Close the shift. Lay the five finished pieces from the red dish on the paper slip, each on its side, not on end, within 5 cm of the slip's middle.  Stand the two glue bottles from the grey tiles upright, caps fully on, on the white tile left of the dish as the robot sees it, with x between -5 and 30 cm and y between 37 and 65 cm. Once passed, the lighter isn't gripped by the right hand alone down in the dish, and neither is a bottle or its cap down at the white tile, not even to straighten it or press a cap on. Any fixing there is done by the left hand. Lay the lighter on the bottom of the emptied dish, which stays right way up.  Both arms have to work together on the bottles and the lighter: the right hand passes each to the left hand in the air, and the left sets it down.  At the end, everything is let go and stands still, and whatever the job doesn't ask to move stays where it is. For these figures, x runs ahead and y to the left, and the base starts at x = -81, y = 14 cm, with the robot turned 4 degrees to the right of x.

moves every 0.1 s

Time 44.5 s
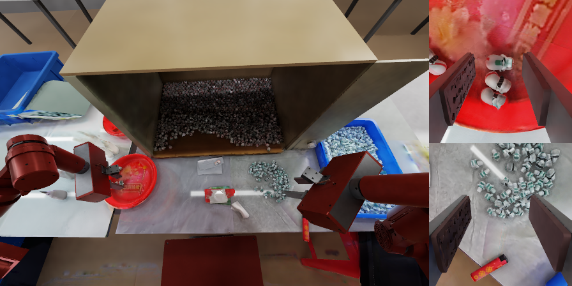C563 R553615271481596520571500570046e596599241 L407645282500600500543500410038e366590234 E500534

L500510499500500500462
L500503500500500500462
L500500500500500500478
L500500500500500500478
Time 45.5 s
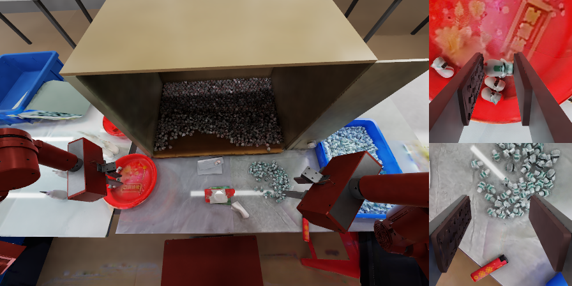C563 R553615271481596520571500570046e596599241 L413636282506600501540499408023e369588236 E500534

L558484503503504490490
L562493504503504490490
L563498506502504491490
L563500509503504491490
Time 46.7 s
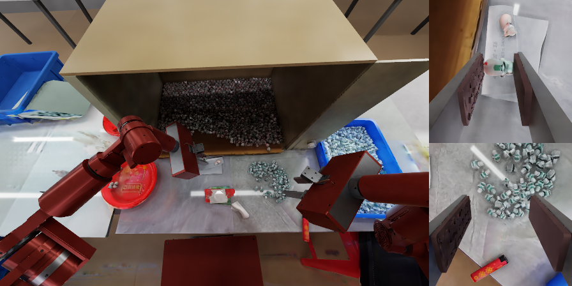C563 R553615271481596520571500570046e596599241 L488639301542590510525500403023e414579241 E500534

L517520505
L510522501
L505513500500500500514
L502503500500500500509e498494503
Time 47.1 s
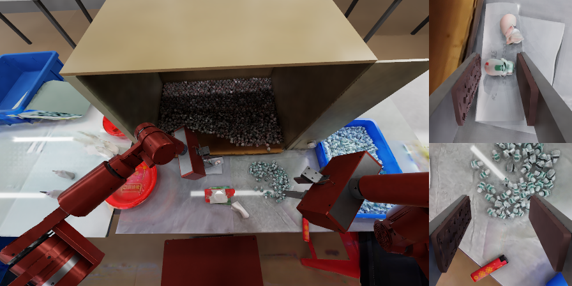C563 R553615271481596520571500570046e596599241 L492646302542590510525499403031e419578240 E500534

Le496494504
hold
hold
hold
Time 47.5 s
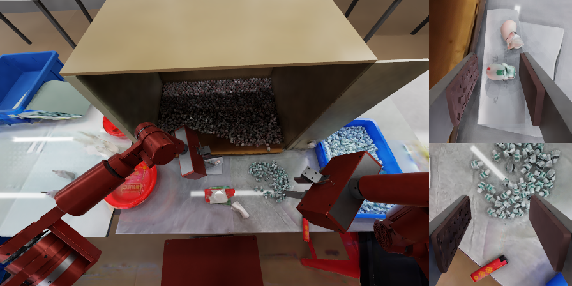C563 R553615271481596520571500570046e596599241 L492645302542590511525500403033e418577241 E500534

hold
hold
L494484499
L489469498
L468474491500501504505
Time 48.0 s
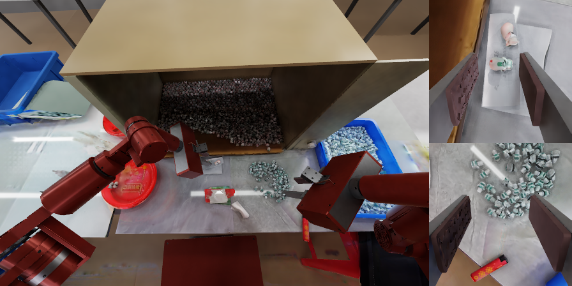C563 R553615271481596520571500570046e596599241 L488637301542590511524500403034e412577242 E500534

L449481485500503507505
L441491483500504508500
L439497482499503509500
L439498482499503509500
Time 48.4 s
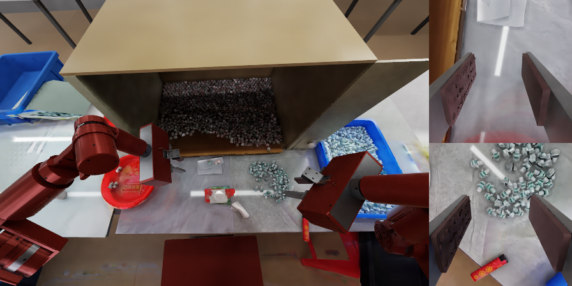C563 R553615271481596520572500570046e596599241 L464633293531595508519502402037e394581243 E500534

L439498482499503509500e467515495
L438500484499503509500e470515493
L439502486499504509500
L438504489499504509500
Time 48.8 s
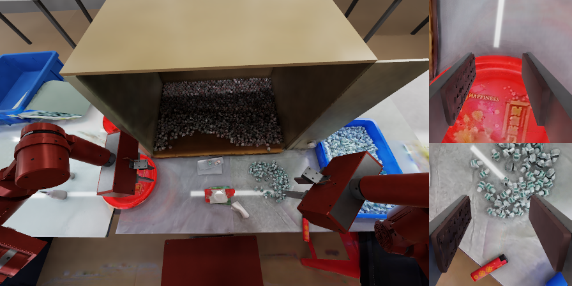C563 R553615271481596520572500570046e596599241 L437633285518598505513503401037e379585240 E500534

L437506491498504509500
L437509493498504510500
L438510495498504510500
L449508496499503508500
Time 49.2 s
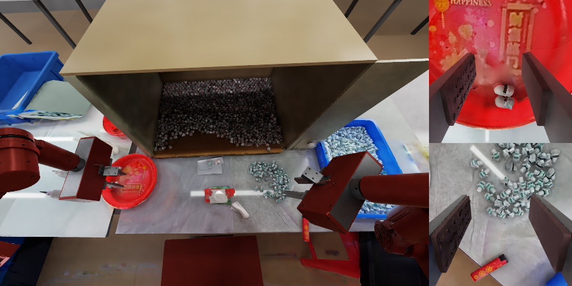C563 R553615271481596520572500570046e596599241 L410636281504600501507501400037e365584237 E500534

L459506497499502506500e482504491
L478504498499501503500e492504495
L496501499
hold
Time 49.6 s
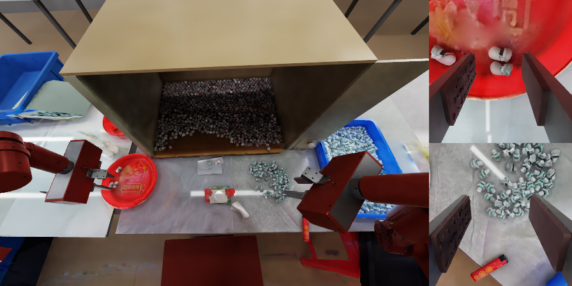C563 R553615271481596520571500570046e596599241 L402638280499600500506500400037e361586234 E500534

hold
L500510500500498500500
L500520499500496500500
L500521499
L500518500
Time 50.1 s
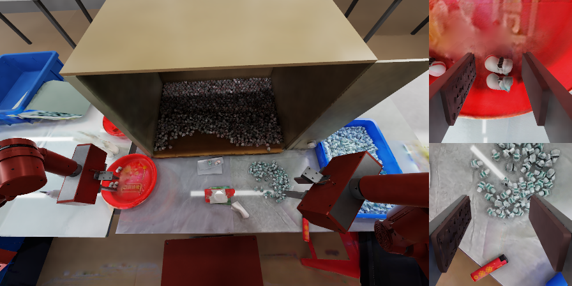C563 R553615271481596520571500570046e596599241 L403645280500600500509500400037e361589233 E500534

L500510500500500500463
L500503499500500500463
L500500499500500500478
L500500500500500500478
L500500500500500500478
hold
L500484500500499499490
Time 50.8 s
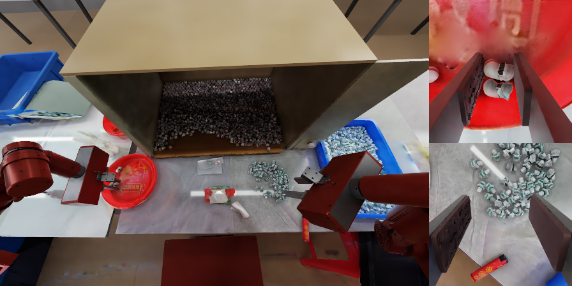C563 R553615271481596520571500570046e596599241 L403645279500600500509500400023e362590232 E500534

L501469500501497498490
L522468503504492495490
L542473504505489493490
L554484504505489492490
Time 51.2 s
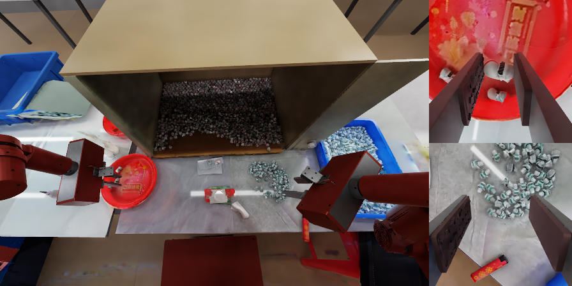C563 R553615271481596520571500570046e596599241 L414634281507600506523504403023e366587235 E500534

L559493504504489492490
L562497504504490492490
L561499505504490493490
L561501505503490493490
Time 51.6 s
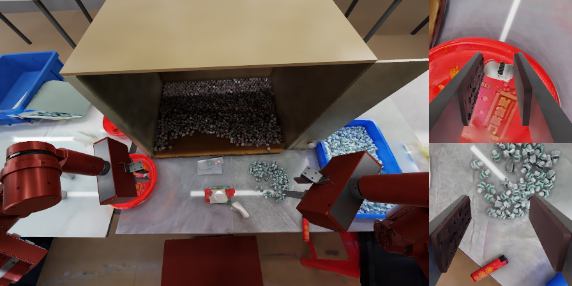C563 R553615271481596520571500570046e596599241 L440632285517598515540507409023e382590238 E500534

L561501505503491492490
L561502505502491492490
L561503506502491493490e544506495
L561504506502492493490e543504494
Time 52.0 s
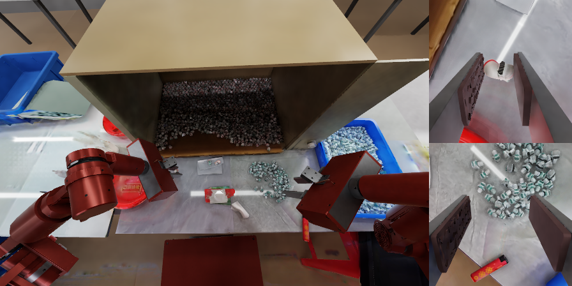C563 R553615271481596520571500570046e596599241 L467634289525595522554505416023e400592238 E500534

L561504505502492492490
L559504505502492492490
L559505505501493493490
L543511505500495495490
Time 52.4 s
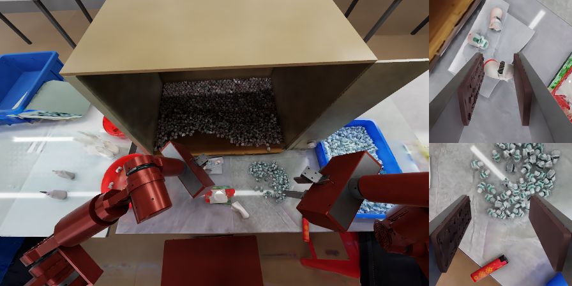C563 R553615271481596520571500570046e596599241 L491637292532591527563501422023e415592235 E500534

L528515504501497497490
L514520504
L507523504e501502499
L503513502500500500514e498499501
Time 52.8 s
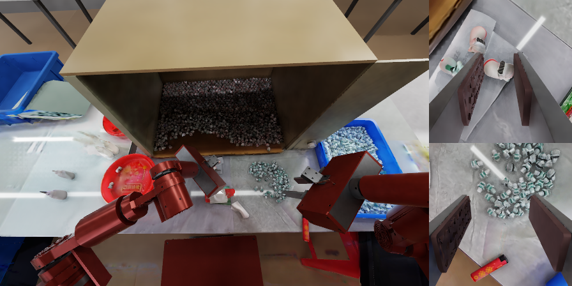C563 R553615271481596520571500570046e596599241 L497645294533590528565501424025e420592234 E500534

L501502500500500500509
hold
hold
hold
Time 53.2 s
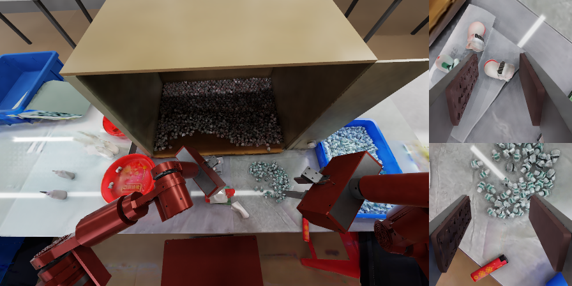C563 R553615271481596520571500570046e596599241 L497646294533590528565500424032e419592234 E500534

hold
L496486497
L492472494
L472474494495490499505
L453480493490481499505
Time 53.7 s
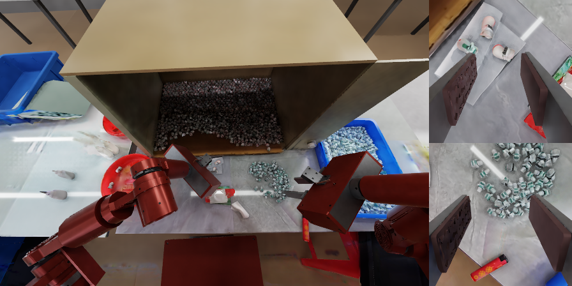C563 R553615271481596520571500570046e596599241 L490636291531591527572496431036e414592236 E500534

L445489494488476499500
L442495495487473499500
L441497494487473500500e468503505
L442498494488473500500e467501505
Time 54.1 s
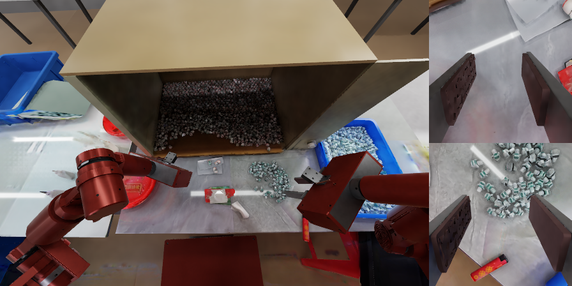C563 R553615271481596520572500570046e596599241 L465633287523595520593484468037e403595237 E500534

L441498497489472501500
L441499499489471502500
L441501502489470502500
L442502505490469502500
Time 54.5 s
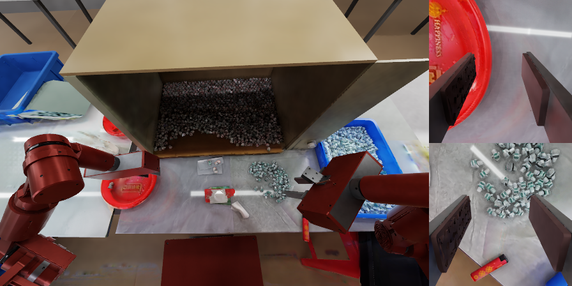C563 R553615271481596520572500570046e596599241 L439633287514598512597484516037e393596236 E500534

L443504509491468503500
L444506512491467504500
L445507515492467504500
L447507516493468505500
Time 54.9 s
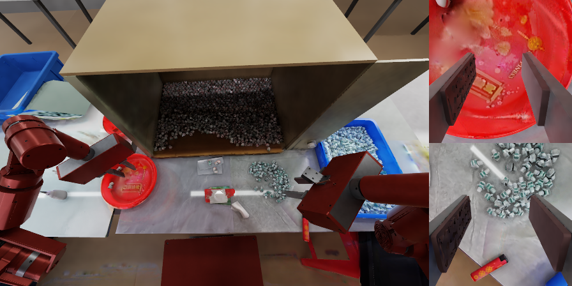C563 R553615271481596520572500570046e596599241 L414636290505600503578494563037e387594237 E500534

L457506513495474505500
L466504511497480504500
L482502506499490502500
L496499502
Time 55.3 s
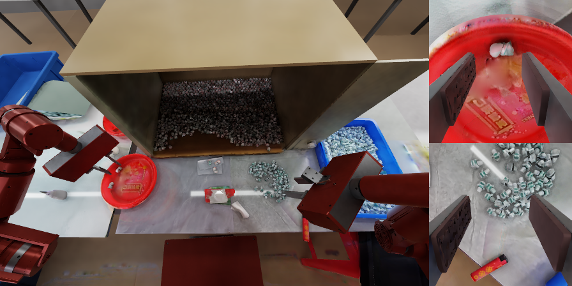C563 R553615271481596520571500570046e596599241 L402638294499600499560501580037e384591238 E500534

hold
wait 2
L502510500
L503520500
L501521500
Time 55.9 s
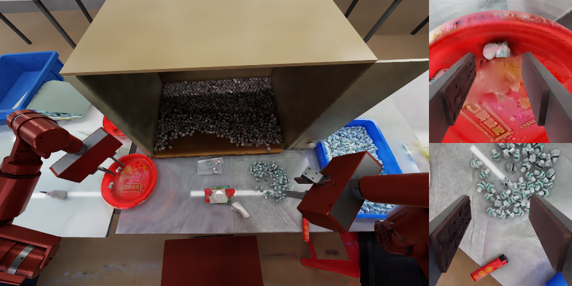C563 R553615271481596520571500570046e596599241 L403642294500600500560500580037e384593237 E500534

L500519500
L500510500499500500463
L500502500499500500463
L500500500500500500478
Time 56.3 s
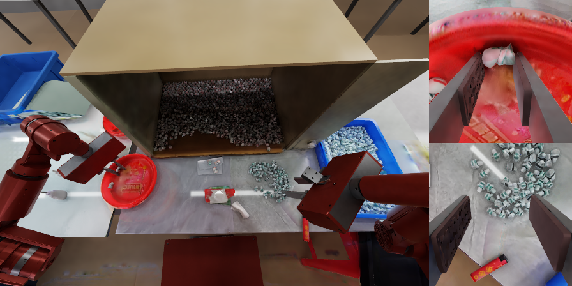C563 R553615271481596520571500570046e596599241 L403647294500600499560501580023e384595236 E500534

L500500500500500500478
L500500500500500500478
hold
L500484499502504499490
L500468498504509499490
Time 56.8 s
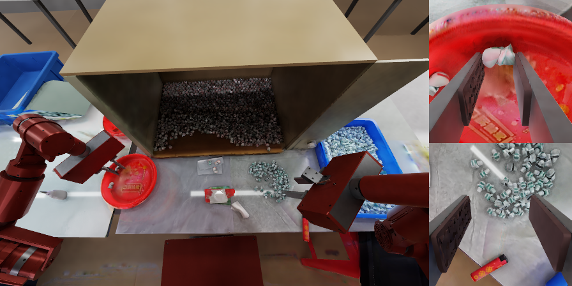C563 R553615271481596520571500570046e596599241 L403642294500600501564499577023e384595236 E500534

L520469490509520499490
L541475482513528498490
L552487480510530498490
L556496482506530500490
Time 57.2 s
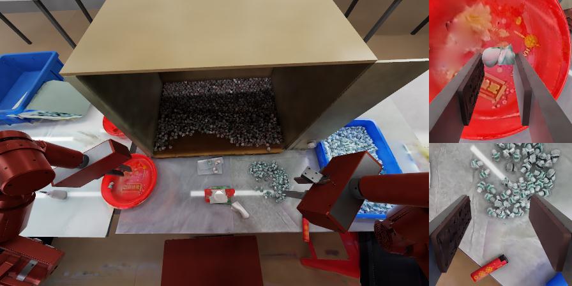C563 R553615271481596520571500570046e596599241 L420632288505599515589488544023e386598235 E500534

L559499487505530501490
L561500493505530501490
L561501500505531501490
L561502506506531501490
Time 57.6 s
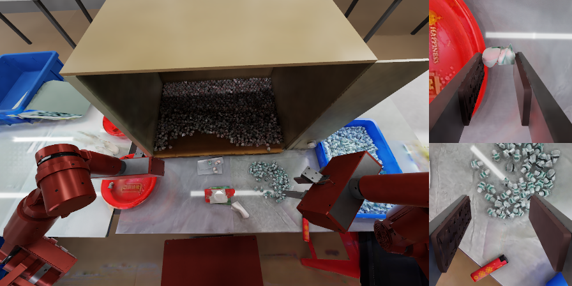C563 R553615271481596520571500570046e596599241 L447633287512598519599489497023e396595237 E500534

L560503511508530501490
L559505514508530502490
L557505516509529502490
L557504516510528502490
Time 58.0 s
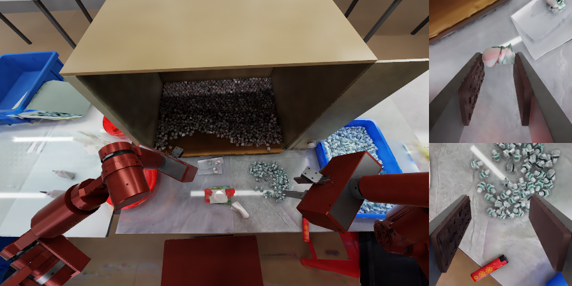C563 R553615271481596520571500570046e596599241 L472636295518595524587495452023e408589239 E500534

L542511512507519502490
L527516509504510501490
L514521507502505500490
L506523505
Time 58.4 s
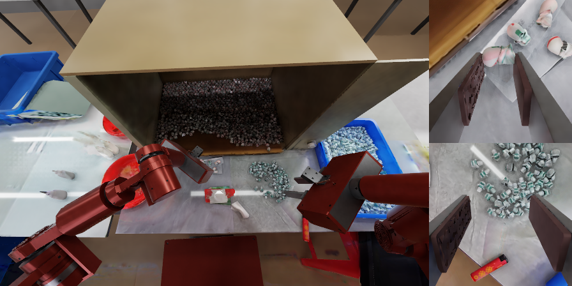C563 R553615271481596520571500570046e596599241 L483643299521594527579500439023e415586239 E500534

L503513502500500500514
L501503500500500500509
hold
hold
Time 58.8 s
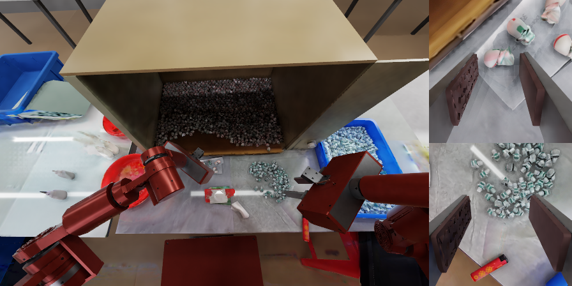C563 R553615271481596520571500570046e596599241 L483646299521594526579499439032e416587238 E500534

hold
hold
L496486497
L493472493
L474473489499505503505
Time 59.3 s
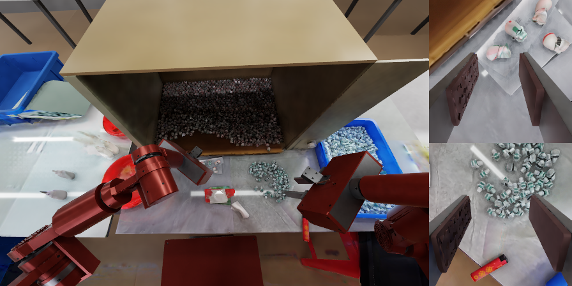C563 R553615271481596520572500570046e596599241 L481638297521594526578500437033e412586239 E500534

L455479485498510506505
L446488486498513507500
L443494486497514508500
L441497486497514508500e465506500
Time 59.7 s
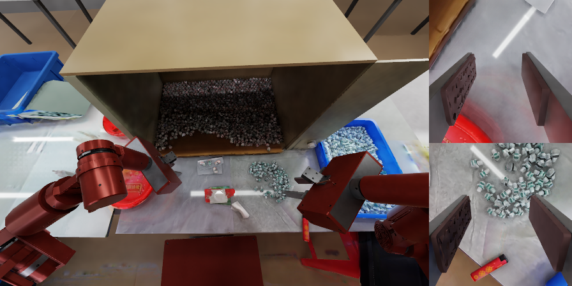C563 R553615271481596520572500570046e596599241 L458633289515597518563505422036e396586241 E500534

L441498488497514507500e466508498
L442501489496514507500
L442502490496514507500
L441504492496513506500
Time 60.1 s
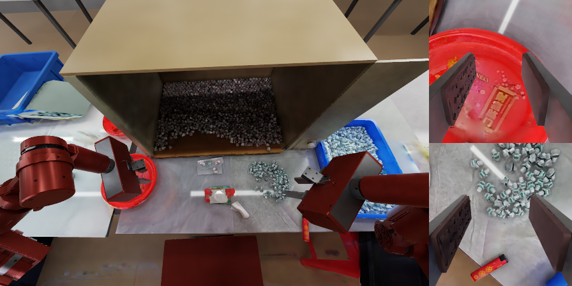C563 R553615271481596520572500570046e596599241 L433633284508599510544506410036e380588239 E500534

L440506494496513506500
L440507496495513506500
L441508496495512505500e467500490
L452506497496510504500e474501490
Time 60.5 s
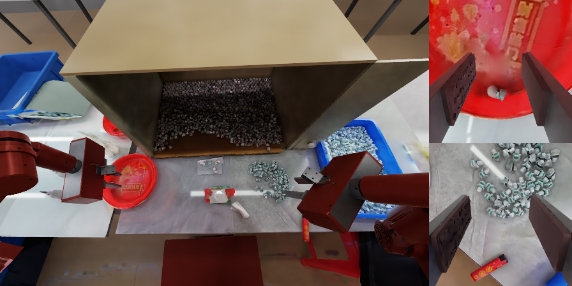C563 R553615271481596520571500570046e596599241 L407636281501600502524501403036e366587236 E500534

L462505497497508503500
L480503499499504501500
L495501500
hold
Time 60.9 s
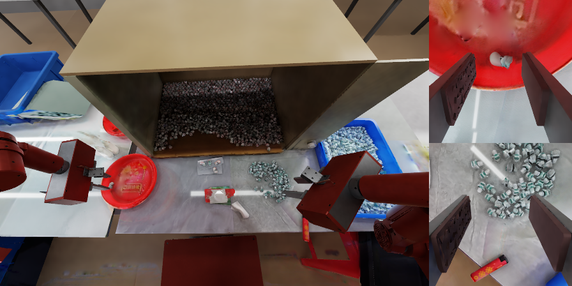C563 R553615271481596520571500570046e596599241 L400637280499600500520500402036e360587233 E500534

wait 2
L500509499
L499519499
L499521499
L499518499
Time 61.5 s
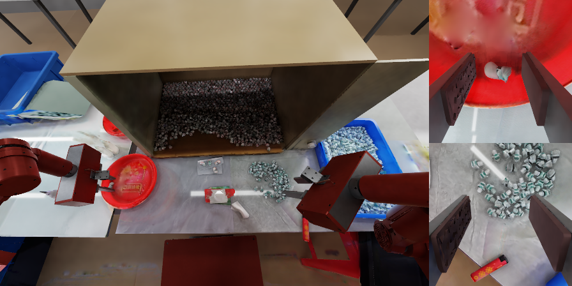C563 R553615271481596520571500570046e596599241 L400644279500600500519500402036e360590232 E500534

L500510500500500500463
L500503500500500500463
L500500500500500500478
L500499500500500500478
